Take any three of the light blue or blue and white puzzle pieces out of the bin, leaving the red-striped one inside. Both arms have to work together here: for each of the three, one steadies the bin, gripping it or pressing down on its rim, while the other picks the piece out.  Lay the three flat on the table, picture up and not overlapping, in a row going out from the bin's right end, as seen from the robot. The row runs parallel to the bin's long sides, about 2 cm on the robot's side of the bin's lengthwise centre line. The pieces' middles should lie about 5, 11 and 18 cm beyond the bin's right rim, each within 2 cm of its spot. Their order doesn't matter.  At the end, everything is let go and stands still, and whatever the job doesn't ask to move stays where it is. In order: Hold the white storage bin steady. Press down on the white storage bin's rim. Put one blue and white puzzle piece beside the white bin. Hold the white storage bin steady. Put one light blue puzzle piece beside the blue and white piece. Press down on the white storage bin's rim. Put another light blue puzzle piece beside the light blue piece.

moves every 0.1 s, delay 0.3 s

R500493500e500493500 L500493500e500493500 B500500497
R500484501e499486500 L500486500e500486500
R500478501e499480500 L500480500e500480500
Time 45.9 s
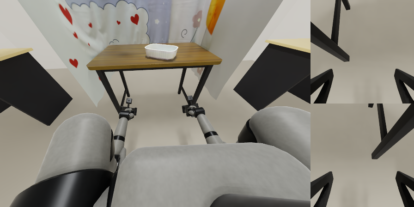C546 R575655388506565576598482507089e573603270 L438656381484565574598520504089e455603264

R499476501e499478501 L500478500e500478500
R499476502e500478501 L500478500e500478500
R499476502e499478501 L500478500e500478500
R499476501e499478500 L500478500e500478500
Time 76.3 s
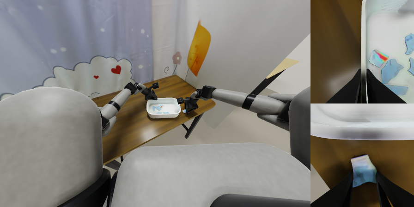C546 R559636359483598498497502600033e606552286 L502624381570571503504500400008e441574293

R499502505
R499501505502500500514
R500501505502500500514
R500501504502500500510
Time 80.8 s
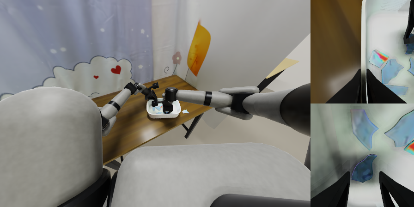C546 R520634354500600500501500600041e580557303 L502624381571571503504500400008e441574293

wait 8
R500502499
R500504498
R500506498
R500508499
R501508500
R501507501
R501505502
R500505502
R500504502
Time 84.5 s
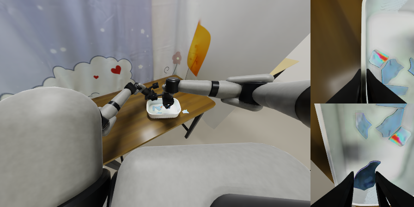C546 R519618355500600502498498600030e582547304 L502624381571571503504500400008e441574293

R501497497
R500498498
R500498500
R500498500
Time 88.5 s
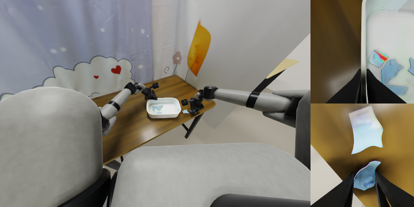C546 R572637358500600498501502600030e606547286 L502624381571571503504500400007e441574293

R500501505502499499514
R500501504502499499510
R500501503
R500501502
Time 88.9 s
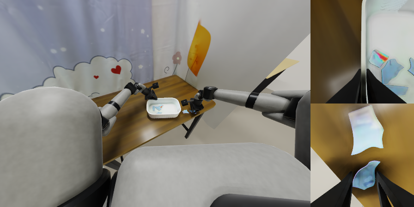C546 R572638359500600498501502600038e606548287 L502624381571571503504500400007e441574293

hold
hold
hold
hold
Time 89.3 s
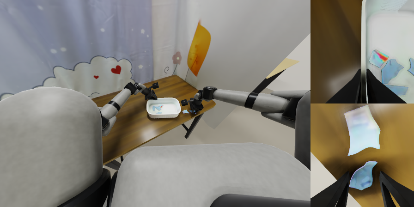C546 R572638359501600500500500600043e606548287 L502624381571571503504500400007e441574293

hold
R500481500
R500463500
R491446500
R485441500
R472461497
R466481495
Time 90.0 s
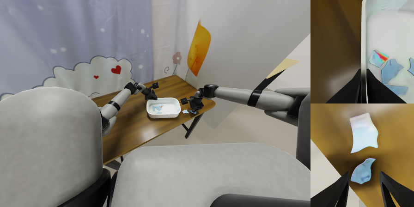C546 R571631360500600501498500600043e606545286 L502624381571571503504500400007e441574293

R461494491497499501500
R469495493497498501500
R472494498
R469496498
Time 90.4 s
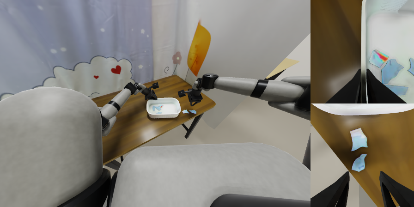C546 R562618360501600501500499600043e605539288 L502624381571571503504500400007e441574293

R461498495
R470498495
R473496497499500500496
R471498497
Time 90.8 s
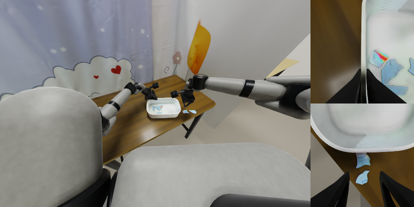C546 R551617359501600501499499600043e601541292 L502624381571571503504500400007e441574293

R461499496
R470497496
R473497497
R471498497
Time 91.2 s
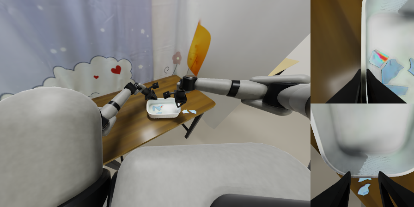C546 R537618357501600500499500600039e594544298 L502624381571571503504500400007e441574293

R462499495
R470497495
R473497497
R472499498
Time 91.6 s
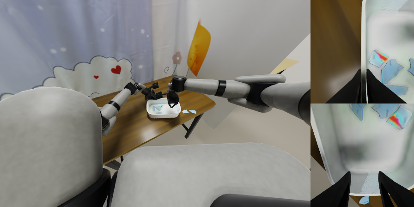C546 R525618357501600500499500600039e586546303 L502624381571571503504500400007e441574293

R463500495
R471498494
R484510496
R493520498
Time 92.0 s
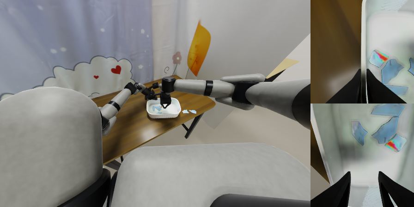C546 R513618356501600500499500600039e577548307 L502624381571571503504500400007e441574293

R495525497
R494516496
R496510499
R499510501
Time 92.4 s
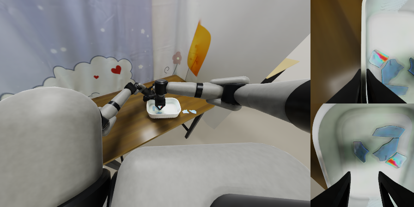C546 R506623355501600500499500600039e570551308 L502624381571571503504500400007e441574293

R500511499
R500509498
R500507499
R500507499
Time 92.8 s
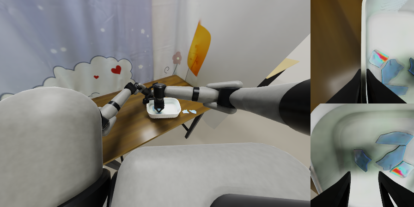C546 R505628355501600500499500600039e569554308 L502624381571571503504500400007e441574293

R501507499
R500507499
R500504500
hold
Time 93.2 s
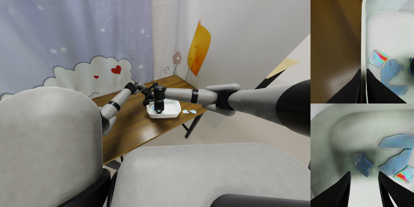C546 R505631355501600500499500600039e568557308 L502624381571571503504500400007e441574293

hold
hold
hold
R500503499500497500500
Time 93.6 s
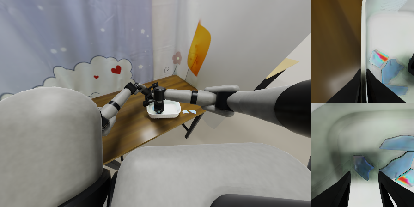C546 R505633355501600499499501600039e568558307 L502624381571571503504500400007e441574293

R499505499501495500500
R501507499500497500500
R502507499
R502506500
R501505500
R501504500
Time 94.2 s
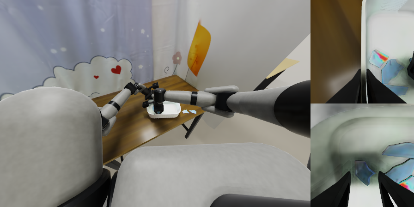C546 R504635354500600500494500600039e568558307 L502624381571571503504500400007e441574293

R500503500
R500502500
R500503500
R500503500500500500495
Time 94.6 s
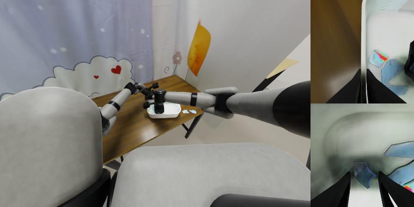C546 R505637354501600500495500600039e568560307 L502624381571571503504500400007e441574293

R500503500500500500495
R500502499500500500490
R501502499500500500490
R502502498500500500490
R502501498500500500490
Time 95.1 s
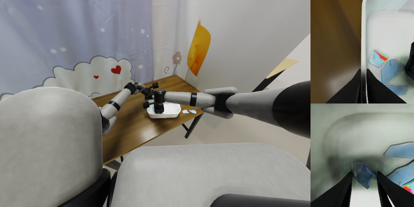C546 R505637355501600500495500600033e567560307 L502624381571571503504500400008e441574293

R501501498500500500495
R501501498500500500495
R501489498499500500495
R501477498499500500505
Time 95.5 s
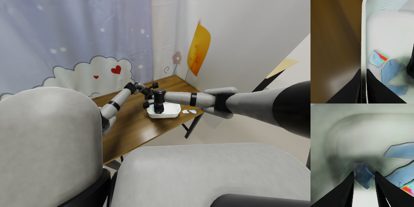C546 R504637355501600500494500600029e568560307 L502624381571571503504500400008e441574293

R501462499
R501454501
R501458500
R502464500
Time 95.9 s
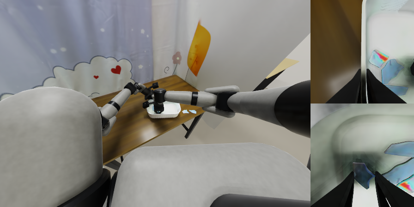C546 R504633354501600501493499600029e569557307 L502624381571571503504500400008e441574293

R502479498
R502490498
R501497497
R501498496
